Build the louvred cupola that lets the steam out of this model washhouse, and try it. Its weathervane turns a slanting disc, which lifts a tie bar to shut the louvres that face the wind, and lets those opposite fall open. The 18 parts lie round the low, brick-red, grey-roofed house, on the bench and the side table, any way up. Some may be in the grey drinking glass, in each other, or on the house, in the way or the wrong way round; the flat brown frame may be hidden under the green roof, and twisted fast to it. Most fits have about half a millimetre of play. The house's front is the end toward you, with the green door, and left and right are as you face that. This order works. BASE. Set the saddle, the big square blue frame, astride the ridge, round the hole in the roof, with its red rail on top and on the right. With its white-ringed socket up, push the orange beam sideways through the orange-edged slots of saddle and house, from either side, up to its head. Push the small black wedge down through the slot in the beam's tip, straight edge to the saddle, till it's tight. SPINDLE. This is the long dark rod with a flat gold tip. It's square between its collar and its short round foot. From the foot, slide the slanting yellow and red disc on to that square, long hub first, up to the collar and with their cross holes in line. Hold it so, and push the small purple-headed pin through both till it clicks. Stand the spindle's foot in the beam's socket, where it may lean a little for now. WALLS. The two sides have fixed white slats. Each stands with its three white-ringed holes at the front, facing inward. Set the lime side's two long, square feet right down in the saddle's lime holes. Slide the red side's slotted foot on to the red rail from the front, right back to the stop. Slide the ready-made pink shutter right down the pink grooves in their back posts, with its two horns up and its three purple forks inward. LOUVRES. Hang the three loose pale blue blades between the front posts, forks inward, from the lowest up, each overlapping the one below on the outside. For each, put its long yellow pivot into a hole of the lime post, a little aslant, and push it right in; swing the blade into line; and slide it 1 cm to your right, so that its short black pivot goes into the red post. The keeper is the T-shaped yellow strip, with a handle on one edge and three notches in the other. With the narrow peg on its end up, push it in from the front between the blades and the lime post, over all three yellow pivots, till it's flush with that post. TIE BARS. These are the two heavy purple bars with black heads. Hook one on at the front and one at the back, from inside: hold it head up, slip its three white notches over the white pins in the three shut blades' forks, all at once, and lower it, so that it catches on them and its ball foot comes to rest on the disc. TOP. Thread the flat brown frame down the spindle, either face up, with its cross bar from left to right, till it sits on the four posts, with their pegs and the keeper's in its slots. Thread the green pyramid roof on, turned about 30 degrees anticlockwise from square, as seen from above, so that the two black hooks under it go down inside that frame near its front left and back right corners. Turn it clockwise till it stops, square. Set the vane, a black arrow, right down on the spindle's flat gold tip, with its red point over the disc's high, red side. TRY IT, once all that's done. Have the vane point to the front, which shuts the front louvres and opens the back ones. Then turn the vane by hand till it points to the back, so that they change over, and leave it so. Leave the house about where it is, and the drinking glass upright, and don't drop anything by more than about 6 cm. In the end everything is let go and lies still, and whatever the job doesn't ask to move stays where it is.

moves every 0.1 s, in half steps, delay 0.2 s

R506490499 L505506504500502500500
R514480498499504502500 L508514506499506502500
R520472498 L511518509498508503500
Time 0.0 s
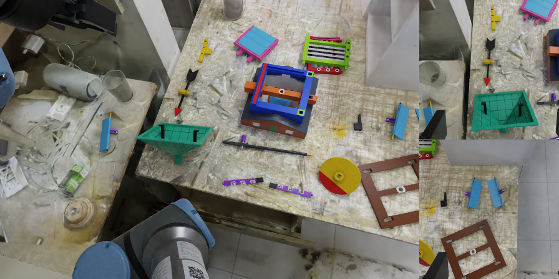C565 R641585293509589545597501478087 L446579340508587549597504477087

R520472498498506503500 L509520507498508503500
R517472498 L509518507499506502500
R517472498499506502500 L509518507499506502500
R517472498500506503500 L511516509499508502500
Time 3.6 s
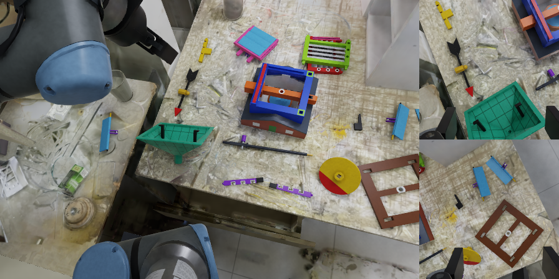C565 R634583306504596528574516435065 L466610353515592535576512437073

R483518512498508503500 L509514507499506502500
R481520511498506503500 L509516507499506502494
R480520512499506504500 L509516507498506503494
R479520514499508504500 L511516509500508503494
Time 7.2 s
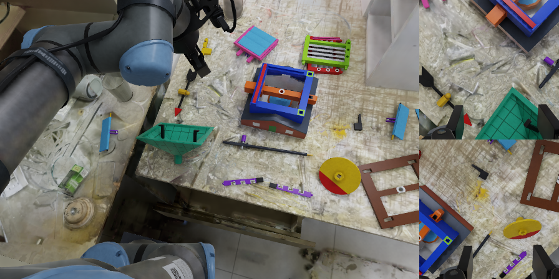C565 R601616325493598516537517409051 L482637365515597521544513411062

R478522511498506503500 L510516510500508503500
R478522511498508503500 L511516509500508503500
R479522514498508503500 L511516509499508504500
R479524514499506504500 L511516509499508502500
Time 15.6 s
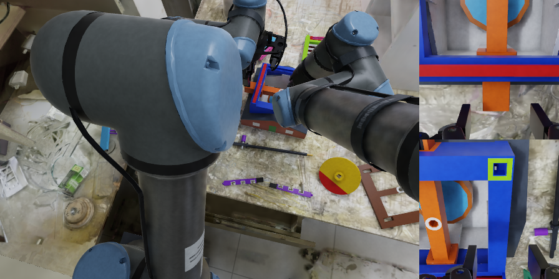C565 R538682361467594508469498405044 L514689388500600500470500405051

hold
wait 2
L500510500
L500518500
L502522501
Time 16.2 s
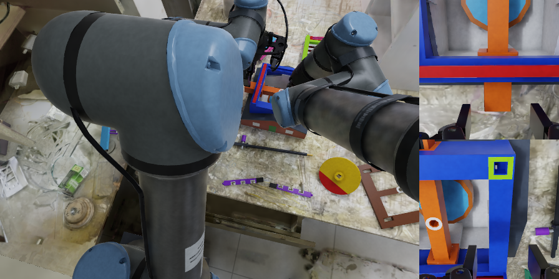C565 R538682361467594508469498405044 L514689388500600501469500405051

L503522500
L503520500
L501520498
L502518501
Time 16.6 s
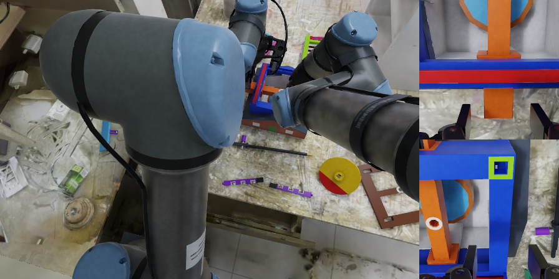C565 R538682361467594508469498405044 L514693388500600500469500405051

L502514501
L502510501
L502508501
L502512501
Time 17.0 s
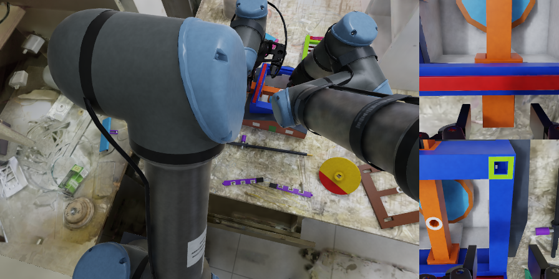C565 R538682361467594508469498405044 L514696388500600500469500405051

L503512500
L503510500
L501508498
L500508500
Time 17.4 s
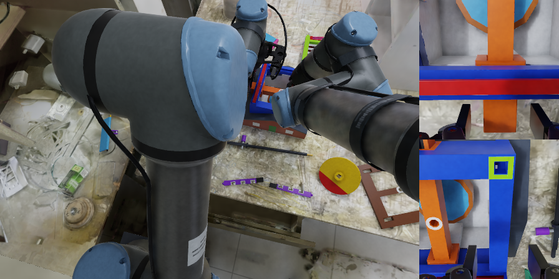C565 R538682361467594508469498405044 L515698388500600500469500405051

L500508500
L502508501
L502506501
L502506501
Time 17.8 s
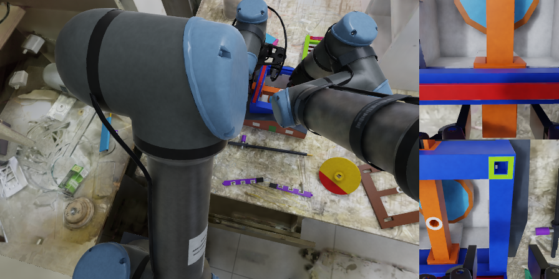C565 R538682361467594508469498405044 L515699388500600500469500405051

L502504501
L502504501
L502504501
L502506501
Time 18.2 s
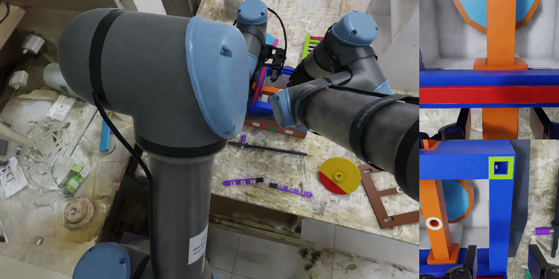C565 R538682361467594508469498405044 L515700388500600500469500405051

L502506501
L500506500
L500504500
hold
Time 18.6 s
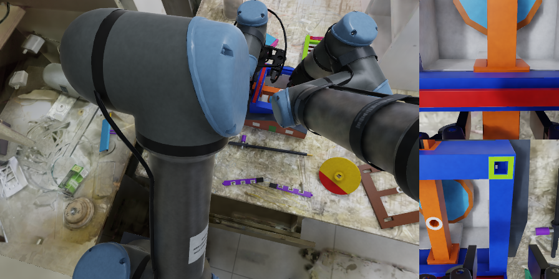C565 R538682361467594508469498405044 L515702388500600500469500405051

hold
L502502501
L502502501500502500486
L500502500500502500486
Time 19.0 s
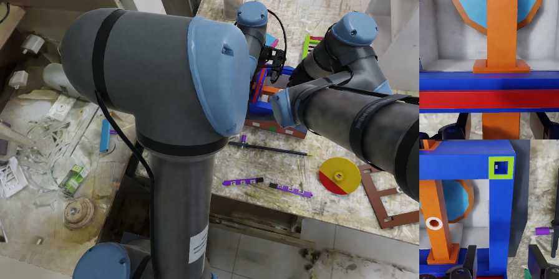C565 R538682361467594508469498405044 L515702388500600501469500405051

L500498503500500500460
L500498500500500500461
L500498500500500500463
L500500500500500500471
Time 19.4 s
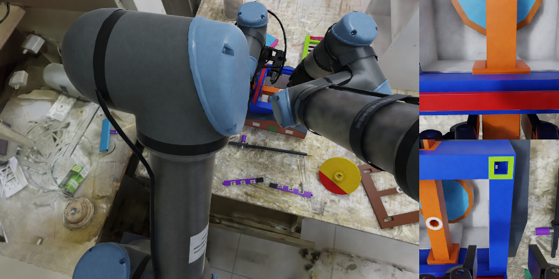C565 R538682361467594508469498405044 L515702388500600500469500405029

L500500500500500500471
L500500500500500500471
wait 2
L497500500
L496500502
L494500501
L493500502
L493500502
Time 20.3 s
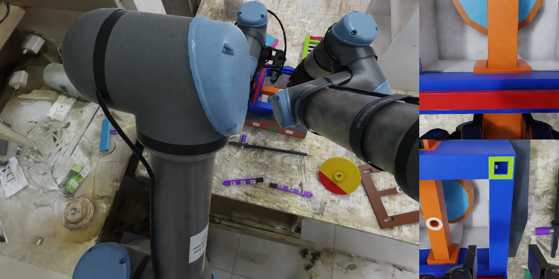C565 R538682361467594508469498405044 L515702388500600501468500405029

L492500501
L492500501
L490500503
L493500502
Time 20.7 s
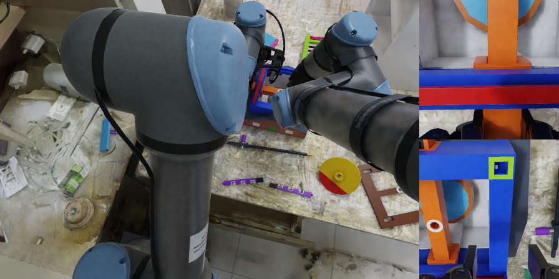C565 R538682361467594508469498405044 L514702388500600501468501405029

L494500501
L500500500
hold
hold
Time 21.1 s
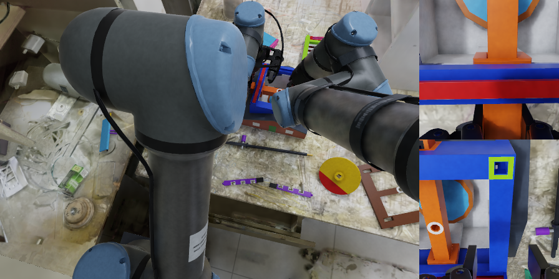C565 R538682361467594508469498405044 L513702388500600501468500405029

hold
L493500502
L485500506
L478500508
L475500508
L474500507
L474500507
L475500508
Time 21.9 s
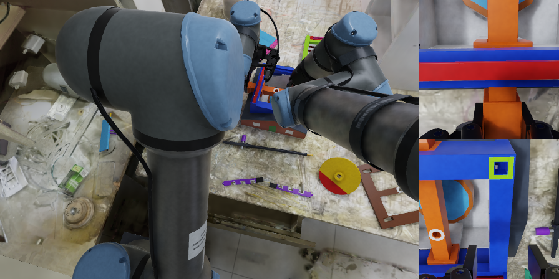C565 R538682361467594508469498405044 L510702389500600500468500405029

L475500508
L475500508
L475500508
L500500500
